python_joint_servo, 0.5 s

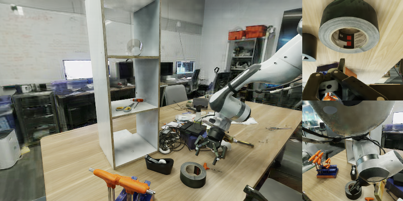R joints -74 47 41 -124 1 134 -133, 432 -137 118, -5 63 -78, -99 -10 -2, 88. Camera 83 437 590, 78 -56 -26, -58 -81 0
arm.servo_j([-1.300, 0.813, 0.715, -2.158, 0.026, 2.336, -2.329])
arm.gripper.move(0.088)

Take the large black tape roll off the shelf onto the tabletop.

arm.servo_j([-1.309, 0.774, 0.719, -2.194, 0.043, 2.324, -2.310])
